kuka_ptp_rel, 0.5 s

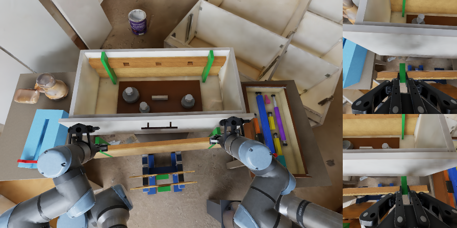R joints -35 -55 -139 -58 73 45, 352 -219 711, 40 6 -91, 12 -99 -1, 18. L joints -62 -38 -142 -72 84 20, 283 312 710, 31 4 -95, 12 -99 0, 18. Camera 148 6 1476, 37 -1 -93, 4 -100 2

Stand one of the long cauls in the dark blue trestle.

R: PTP_REL {A1 -0.01, A2 -1.12, A3 -2.06, A4 3.17, A5 0.00, A6 -0.01}
R: GRIP(0.4)
L: PTP_REL {A1 0.06, A2 -0.14, A3 -2.36, A4 2.49, A5 -0.02, A6 0.06}
L: GRIP(0.0)
